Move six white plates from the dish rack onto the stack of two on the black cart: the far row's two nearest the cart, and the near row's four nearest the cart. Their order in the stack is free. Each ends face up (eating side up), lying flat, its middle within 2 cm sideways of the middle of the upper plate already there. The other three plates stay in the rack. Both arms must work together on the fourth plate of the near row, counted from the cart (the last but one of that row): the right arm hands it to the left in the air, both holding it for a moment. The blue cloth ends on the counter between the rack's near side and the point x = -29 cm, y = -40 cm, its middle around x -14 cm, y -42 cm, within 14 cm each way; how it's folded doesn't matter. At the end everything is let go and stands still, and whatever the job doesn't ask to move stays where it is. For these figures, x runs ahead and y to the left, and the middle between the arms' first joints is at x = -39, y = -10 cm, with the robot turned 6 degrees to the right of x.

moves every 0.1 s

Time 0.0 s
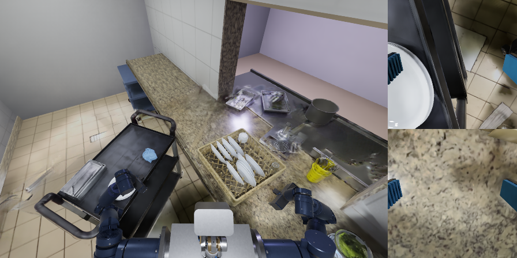C546 R623756352500596528576481562092e670730320 L410756376502596528577517438092e370733331

R500500500500523507460
R501499501500547514460 L498499501
R501499501501551515460e509490496 L498499501
R501499502501550514478e513486495 L499499501
R503499502500551514492 L499499501
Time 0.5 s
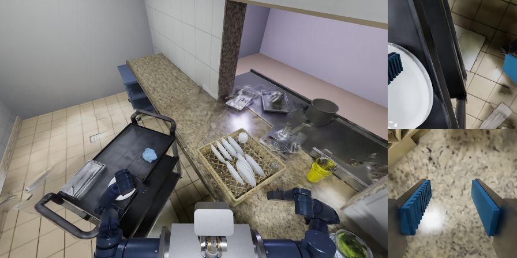C546 R623756352500596528598505481037e672728319 L410756376502596528577517438092e370733331

R502499501500550515500 L499499501
R501499501501551515500
R501500501501551515500e506493498
R501499502500550515500e508491497
R502499502500551515500
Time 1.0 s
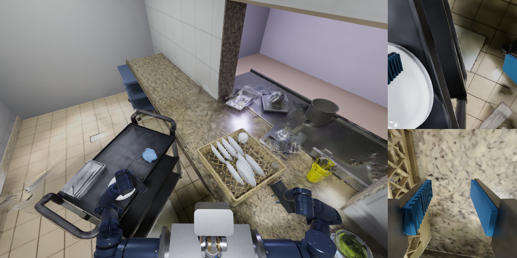C546 R623756352500596528542526413036e673727319 L410756376502596528577517438092e370733331

R501499501501528508500
R501499501500505501500
R502499502
R502499502
R501499501
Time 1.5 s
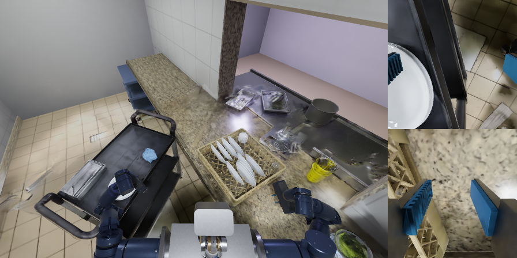C546 R623756352500596528518527406036e672727319 L410756376502596528577517438092e370733331

R501499501
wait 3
R496498503501501501500e497502502
R485494510504505506500e489508508
R470489517507510513500e479515514
R457484521508513519500e469521518
R450479522508516524500e459525520
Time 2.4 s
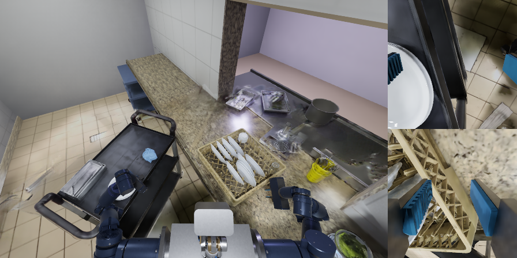C546 R609750360485591539494539408035e662734325 L410756376502596528577517438092e370733331

R447476519506519528500e453526519
R447474516502520531500e448525516
R450474512498520532500e446523512
R456476508495518531500e448521507
R465481504494515527500e455517503
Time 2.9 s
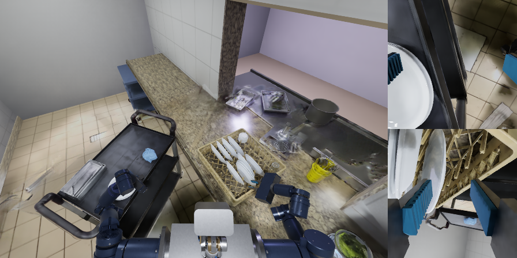C546 R585737367457575550445522419035e637745332 L410756376502596528577517438092e370733331

R476486503494512521500e466512500
R486492501496507512500e479507499
R495497500498502505500e492502500
hold
hold
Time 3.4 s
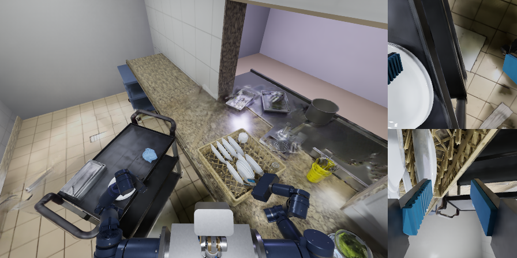C546 R579733368448568551433504426035e627749332 L410756376502596528577517438092e370733331

hold
hold
R499504504500500500495
R498509508500500500495
R498510509e521506488
R498510509e525504488
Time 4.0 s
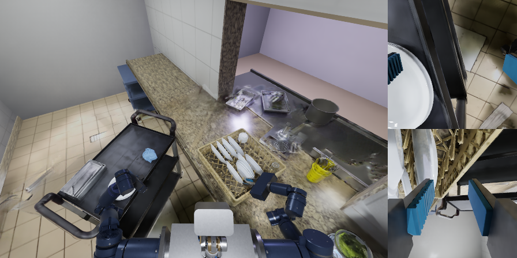C546 R578736371447568551433504426031e631751328 L410756376502596528577517438092e370733331

R499511510500501499500
R499510510
R499507507
R499507506
R498509508e505506491
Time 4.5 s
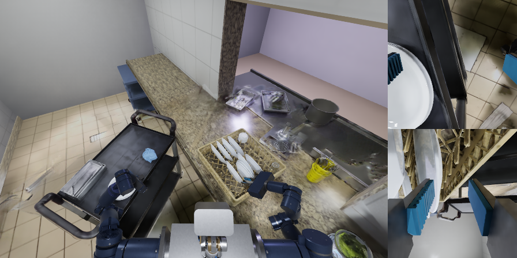C546 R577741376448568551433504426031e634754324 L410756376502596528577517438092e370733331

R498511510e505506491
R498510510
R498510509500501500500
R498510509
R499507507
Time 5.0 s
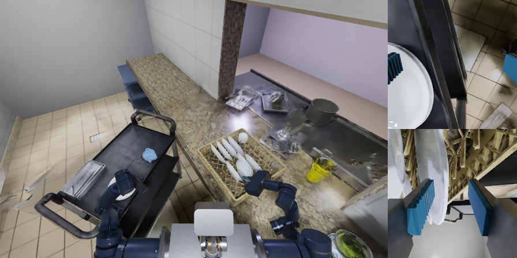C546 R576746381448568552432504427031e635757320 L410756376502596528577517438092e370733331

R497507506
R495509508
R495509508
R495509508
R494509509
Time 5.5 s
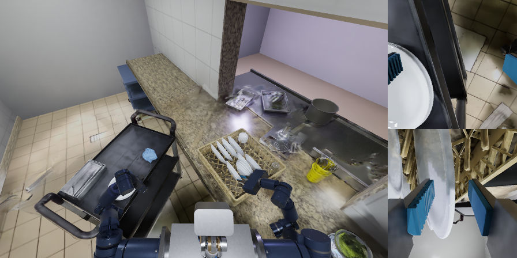C546 R574750385449568552432504427031e635758318 L410756376502596528577517438092e370733331

R494510509
R496506505
R498504504
R498505505
R498503503500500500469
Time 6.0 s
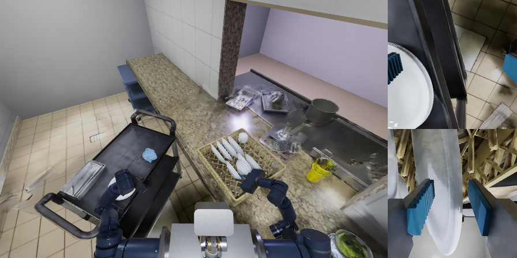C546 R572754388448568552432504427022e634759317 L410756376502596528577517438092e370733331

R499501501500500500469
R500500500500500500488
R500500500500500500493
R500500500500501500493
R500500500500501500493
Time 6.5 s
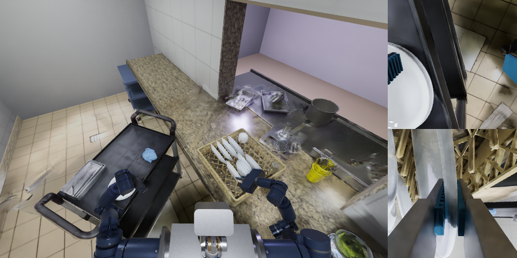C546 R572754388449568552432505427008e633759317 L410756376502596528577517438092e370733331

R499494499501500501493
R497489498
R496487497501499501493
R496486497502499501493
R496486497
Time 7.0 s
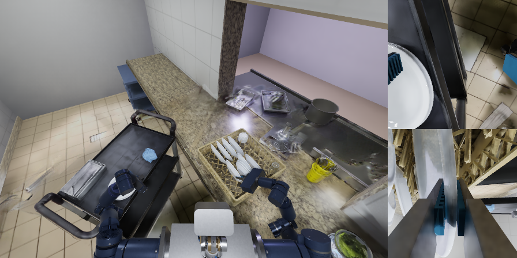C546 R570749387448567553432505427008e632758320 L410756376502596528577517438092e370733331

R496486498502499501493
R497491499
R497492498
R496488497502500501493
R496486498
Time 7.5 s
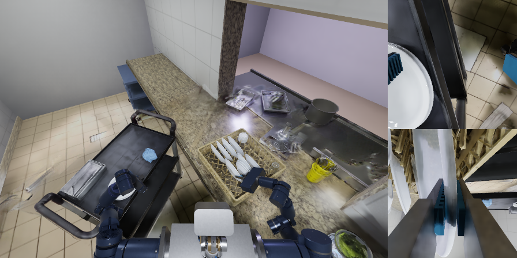C546 R568743386446565554433506426008e631756323 L410756376502596528577517438092e370733331

R496487498502500501493
R496486497
R496487497502499501493
R498491499
R498491499
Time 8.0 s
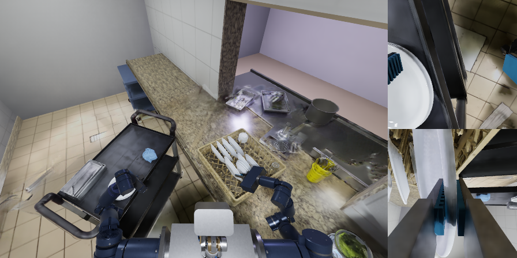C546 R567738385445562555434507425008e630754326 L410756376502596528577517438092e370733331

R496488497501500501493
R496486497502499501493
R496486498
R496486498502500501493e491495508
R496486497e491496506
